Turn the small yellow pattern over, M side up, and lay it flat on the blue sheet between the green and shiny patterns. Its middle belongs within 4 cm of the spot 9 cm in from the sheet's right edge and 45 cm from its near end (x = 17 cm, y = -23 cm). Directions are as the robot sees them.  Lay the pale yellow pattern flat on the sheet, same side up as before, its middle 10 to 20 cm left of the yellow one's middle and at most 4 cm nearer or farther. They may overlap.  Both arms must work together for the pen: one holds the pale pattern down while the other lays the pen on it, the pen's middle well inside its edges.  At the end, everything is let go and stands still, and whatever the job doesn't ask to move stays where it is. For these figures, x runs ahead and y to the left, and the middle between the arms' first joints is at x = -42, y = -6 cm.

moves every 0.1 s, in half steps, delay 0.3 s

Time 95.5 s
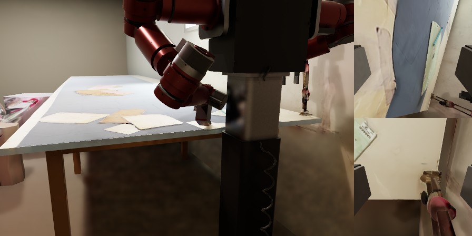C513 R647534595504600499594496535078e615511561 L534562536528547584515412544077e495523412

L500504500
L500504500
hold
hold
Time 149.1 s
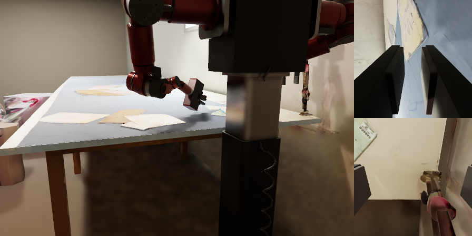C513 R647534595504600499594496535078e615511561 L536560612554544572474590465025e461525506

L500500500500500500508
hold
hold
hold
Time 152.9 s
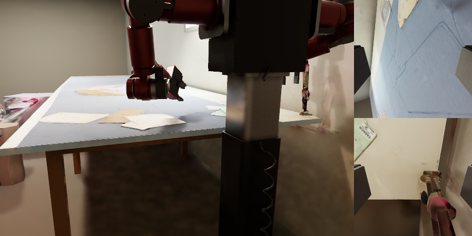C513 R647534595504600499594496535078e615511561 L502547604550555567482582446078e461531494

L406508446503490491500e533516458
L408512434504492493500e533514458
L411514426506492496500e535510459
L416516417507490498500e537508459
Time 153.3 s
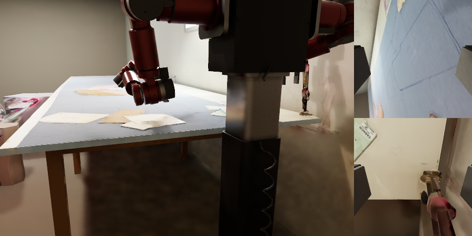C513 R647534595504600499594496535078e615511561 L484547596550551570490584447078e467534487

L424516412508490503500e538506460
L432516408505490504500e538504462
L440514407507490504500e535502465
L449514405506490508500e537500466
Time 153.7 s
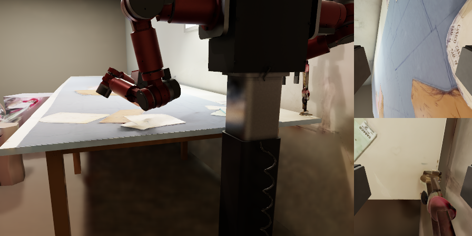C513 R647534595504600499594496535078e615511561 L463551577546546576494587451078e475537477

L461512407503492509500e533498469
L468508413503494509500e530498474
L473508422503494509500e528496478
L481506430503494511500e527496482
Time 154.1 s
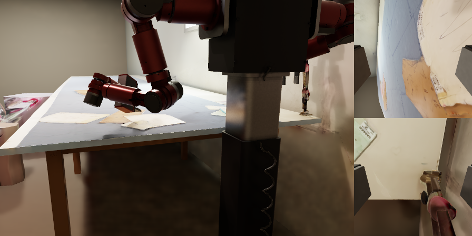C513 R647534595504600499594496535078e615511561 L453553558539545580492589454078e482537471

L488504439501494509500e522496484
L492502453500496506500e517496487
L494500466500498506500e509498492
L496500482e506498496
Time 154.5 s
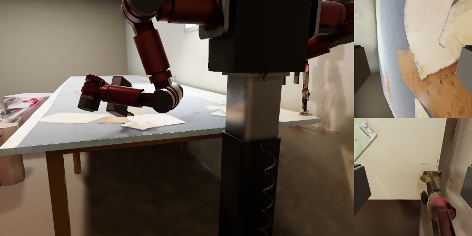C513 R647534595504600499594496535078e615511561 L448554542532546583487589456078e487536467

L498500493e501500498
hold
hold
hold
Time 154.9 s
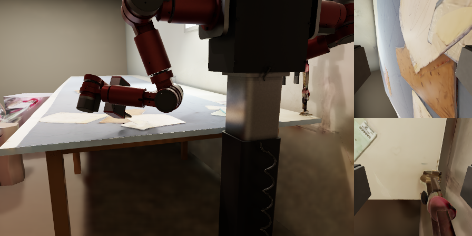C513 R647534595504600499594496535078e615511561 L447554536530547583484588456078e490536465

hold
L500508500
L500514500
L502512501
L502512501
L500512500
L500510500
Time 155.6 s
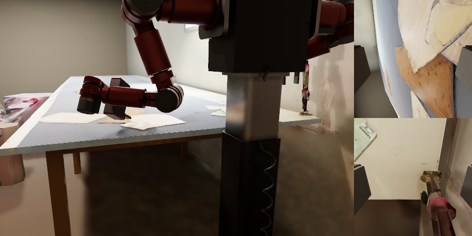C513 R647534595504600499594496535078e615511561 L447556536530547583484588456078e490536464

L502508501e504498512
L502508501e504498514
L499506502
L500506500
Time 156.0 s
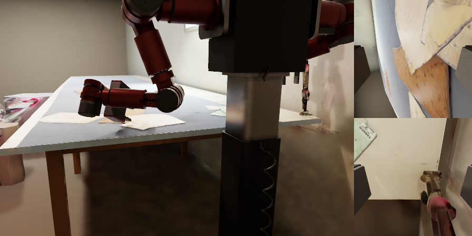C513 R647534595504600499594496535078e615511561 L447559535530547583484588456078e490535465

L500504500
L500504500
L500506500
L500506500
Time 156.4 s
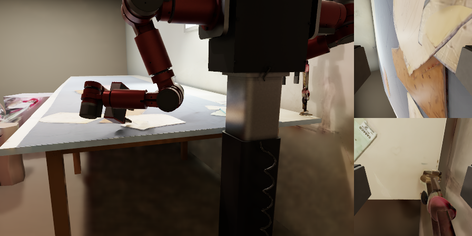C513 R647534595504600499594496535078e615511561 L447560536530547583484588456078e491535466

L500504500
L502504501e503498511
L502504501e504498514
L499502502
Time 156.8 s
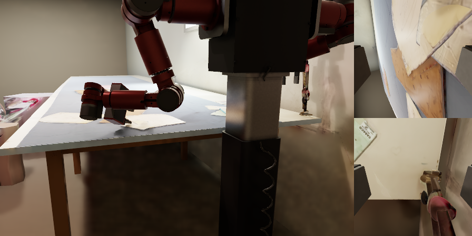C513 R647534595504600499594496535078e615511561 L447561536530547583484588456078e491535466

L500502500
L500504500
hold
L500502500
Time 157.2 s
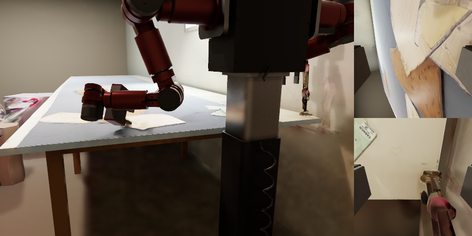C513 R647534595504600499594496535078e615511561 L447562536530547583484588456078e491535467

L500504500
hold
hold
hold
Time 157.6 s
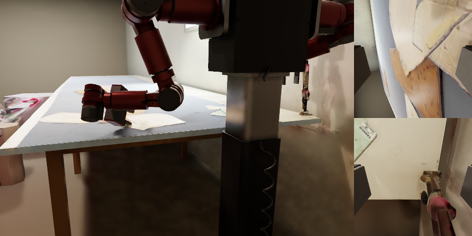C513 R647534595504600499594496535078e615511561 L447562536530547583484588456078e491535467

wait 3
L500504500
hold
L501502498
hold
hold
L499500496
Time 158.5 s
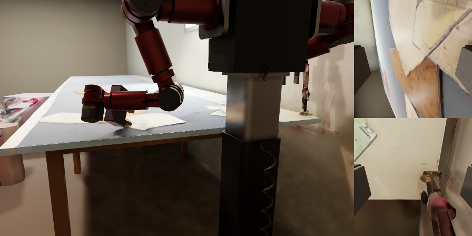C513 R647534595504600499594496535078e615511561 L447562536530546584484589456077e491535467

L497500491
L496502492
L497502495
L496500492
L496500492
L496502492
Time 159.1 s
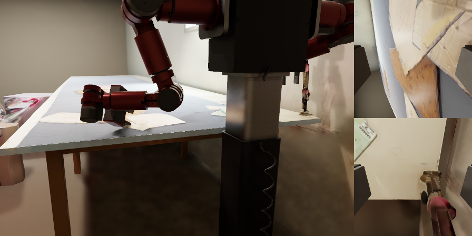C513 R647534595504600499594496535078e615511561 L447562534530546583484589456077e491535466

L498502493
L497500495
L497500497
L497502495
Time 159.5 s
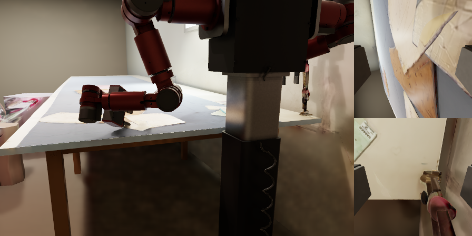C513 R647534595504600499594496535078e615511561 L446562533530546583484589456077e490535465

L497502495e499498510
L497500495e498498512
hold
L499500497
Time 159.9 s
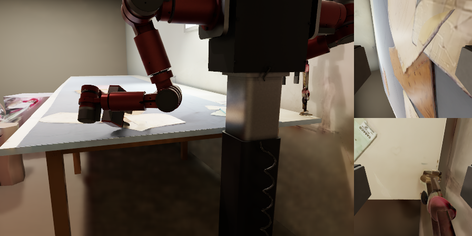C513 R647534595504600499594496535078e615511561 L446562532530547583484589456077e490535465

L497500495
L497502495
L497502495
L497500495
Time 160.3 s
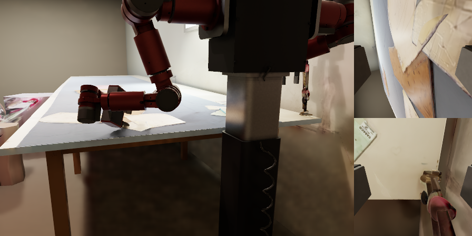C513 R647534595504600499594496535078e615511561 L445562531530547583484589456078e490535466

L497500495
hold
hold
hold
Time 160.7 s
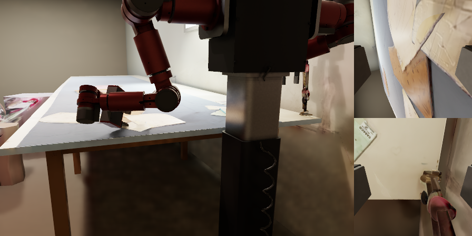C513 R647534595504600499594496535078e615511561 L445562530530547583484589456078e489536466

hold
L496500492
L493500483
L490502480
L490502480
L490500480
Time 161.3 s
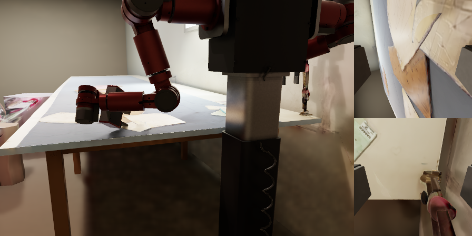C513 R647534595504600499594496535078e615511561 L444562528530547583484589456078e488536464

L490502478
L492502479
L494500479
L495500477
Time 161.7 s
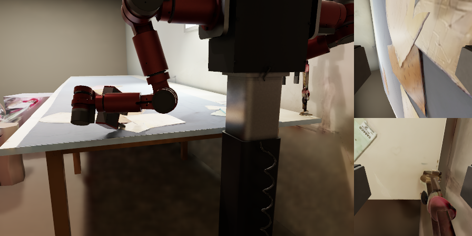C513 R647534595504600499594496535078e615511561 L442562525530546583484589456078e487536462

L495502477
L497502478
L497502476
L499502477
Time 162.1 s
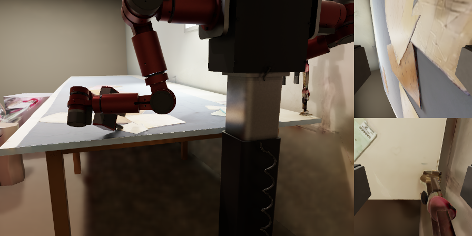C513 R647534595504600499594496535078e615511561 L441562520530546583484589456078e486537459

L501502479
L501502477
L502502475
L501502477
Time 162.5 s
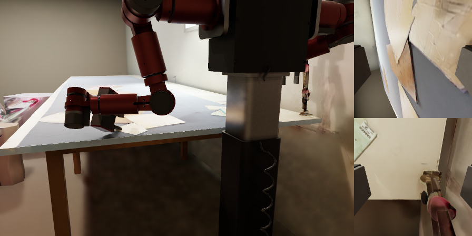C513 R647534595504600499594496535078e615511561 L441563515530546583484589456078e485537456

L501500477
L501500477
L501502477
L503502478
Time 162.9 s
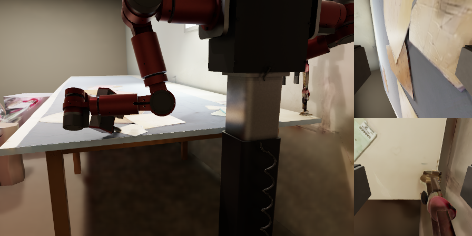C513 R647534595504600499594496535078e615511561 L441563510530546583484589456077e486536453

L503500478
L501500485
L500502487
L503502486
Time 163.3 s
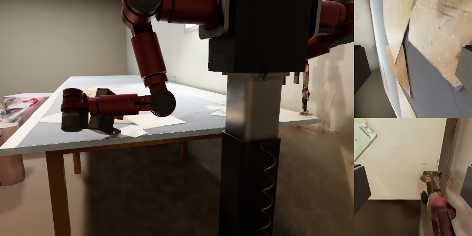C513 R647534595504600499594496535078e615511561 L441563505530546583484589456078e486536451

L503500486
L502500488
L500502487
L499490491503500499500
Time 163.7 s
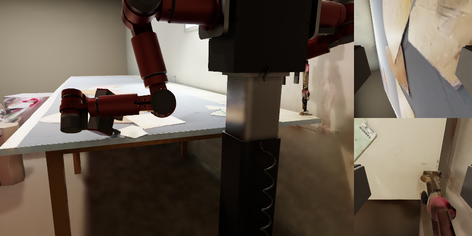C513 R647534595504600499594496535078e615511561 L442563502530547583484589456078e486536449

L499478496507500498500
L499476497509500497500
L499474497508500496500
L499486497
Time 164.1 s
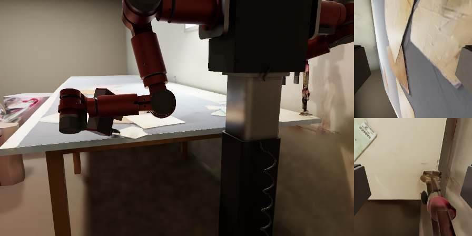C513 R647534595504600499594496535078e615511561 L442560500530544585485590459078e486536447

hold
hold
hold
L506502506
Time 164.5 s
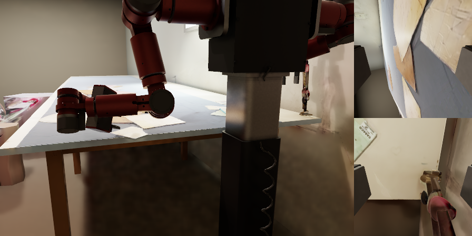C513 R647534595504600499594496535078e615511561 L442557500531541586486591462078e486536447

L515506513497500501500
L516508514
L515508513497500501500
L513506513
L513504511
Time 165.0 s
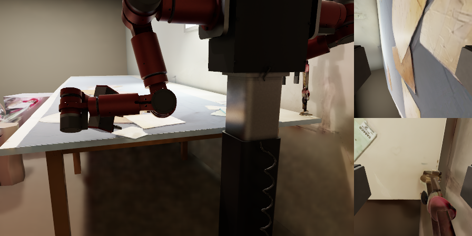C513 R647534595504600499594496535078e615511561 L444559502531542585486591460078e488535448

L511504510498500499500
L510504508
L508504507497500501500
L508504507
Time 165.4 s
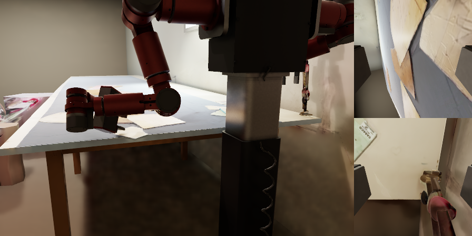C513 R647534595504600499594496535078e615511561 L446560504530544585485590459078e491535450

L506502506
L504502506
L507504504
L507504504498500499500
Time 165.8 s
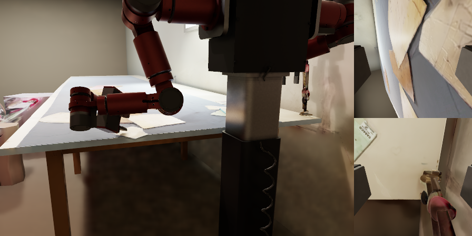C513 R647534595504600499594496535078e615511561 L448561505530545584485589458078e492535451

L505502504
L503502505
L503502505
L505502504
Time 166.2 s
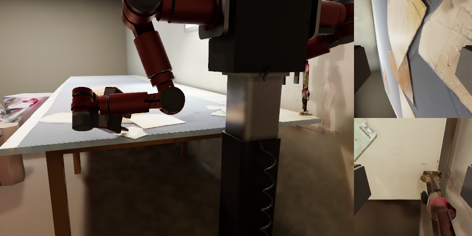C513 R647534595504600499594496535078e615511561 L449561506530546584485589457078e493534452

L505502504
L503502503497500501500e503500516
L503502503e503500516
L503500505
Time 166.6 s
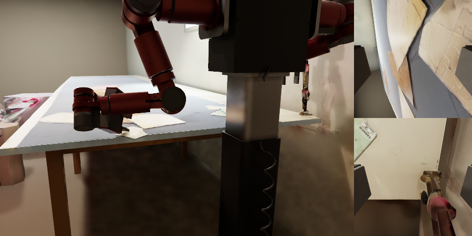C513 R647534595504600499594496535078e615511561 L450562507530546584485589457078e494534453

L503500503
L502502501
L502504501
L502504501
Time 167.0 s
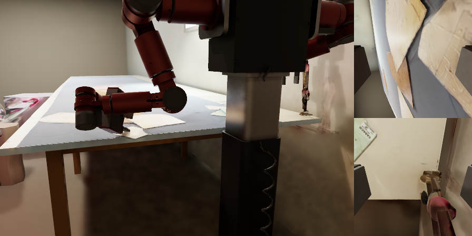C513 R647534595504600499594496535078e615511561 L450562507530547583484588456078e495534455

L500504500
hold
hold
hold
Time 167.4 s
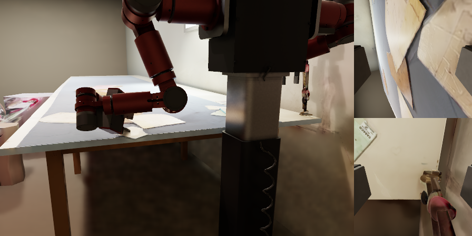C513 R647534595504600499594496535078e615511561 L450563507530547583484588456078e495534455

hold
L500498500
L500496500
hold
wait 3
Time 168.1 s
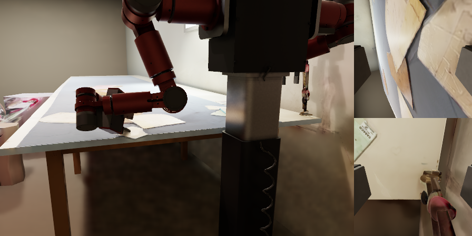C513 R647534595504600499594496535078e615511561 L450563507530547583484588456078e495534455

hold
L500502500
L499502496
L501500492
L500502487
L497502482
L497500489
L499500489
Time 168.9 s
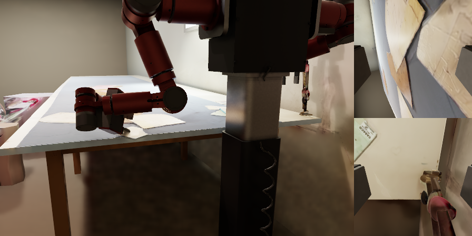C513 R647534595504600499594496535078e615511561 L450563506530547583484588456078e495534454

L500502487
L499502489
L499500489
L499500489
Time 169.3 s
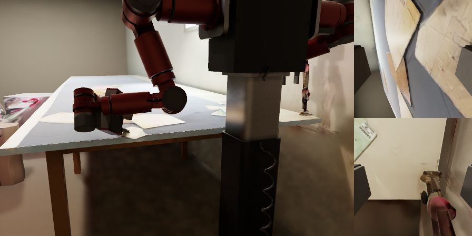C513 R647534595504600499594496535078e615511561 L450563503530547583484588456078e495534452

L498490493504500499500
L497480495507500498500
L497478495508500496500
L499476497508500496500e491504508
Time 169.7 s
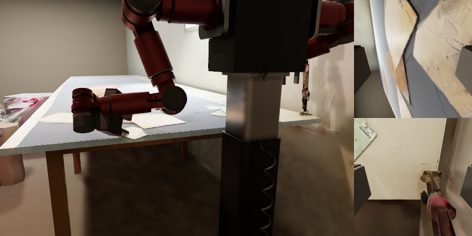C513 R647534595504600499594496535078e615511561 L450561501530545584485589457078e494534451

L499486497e494502511
L497496501
hold
hold
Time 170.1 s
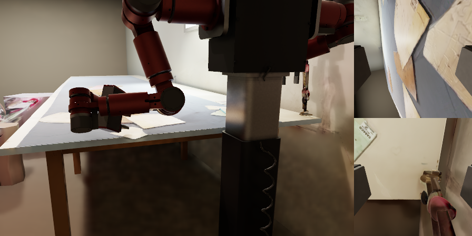C513 R647534595504600499594496535078e615511561 L450557500531541586487591461078e493534451

hold
L519506456e516492476
L554506377e542474430
L557500365e546468425
L528500434e523482463
L507502485
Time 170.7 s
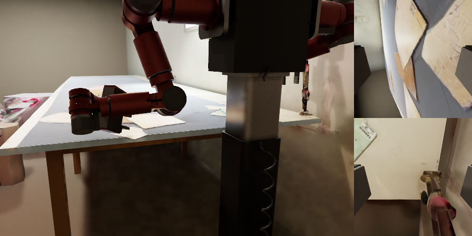C513 R647534595504600499594496535078e615511561 L455557489531540586485592463078e495533447

hold
hold
hold
L497510497509500499500
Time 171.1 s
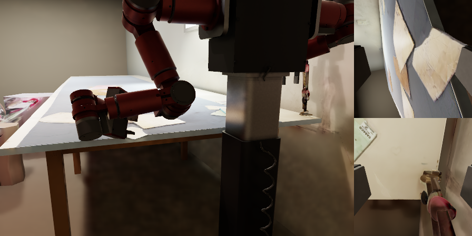C513 R647534595504600499594496535078e615511561 L459557480531541586487591461078e499530440

L492520491516500495500
L493522489517500493500
L496514492512500496500
L494514492512500496500
L493520489516500495500
L493522489517500493500
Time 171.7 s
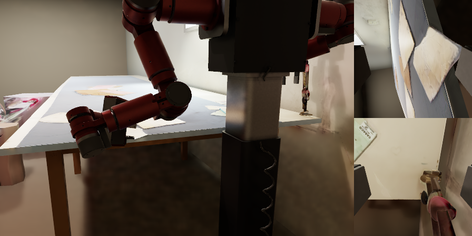C513 R647534595504600499594496535078e615511561 L458561478532529590490596472078e495531438

L496514492510500495500
L498514499509500497500
L499518504512500496500
L499514504510500495500
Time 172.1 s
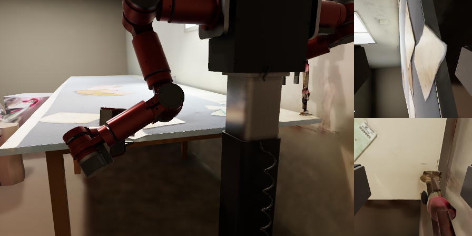C513 R647534595504600499594496535078e615511561 L457565476533518593494598483078e491532436

L501506509
L504502514
L506502515
L504502514
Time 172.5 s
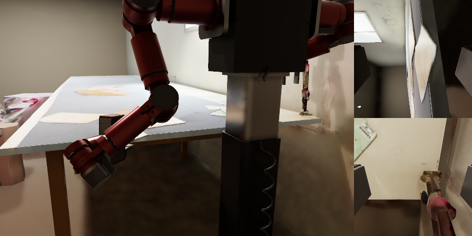C513 R647534595504600499594496535078e615511561 L457568477533511594496599489078e488532435

L504502512
L505502510
L502502507
L502502507
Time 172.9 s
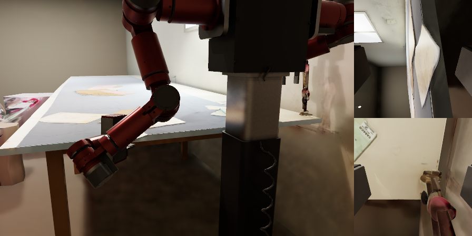C513 R647534595504600499594496535078e615511561 L457568480533511594496599490078e489533437

L504500508
L504500508
L502502507
L502502507
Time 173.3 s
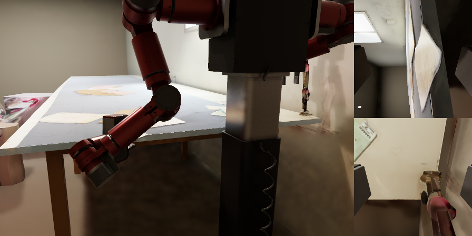C513 R647534595504600499594496535078e615511561 L458569481533511594496599490078e490533438

L502500507
L503500505
L503500505
L501500504
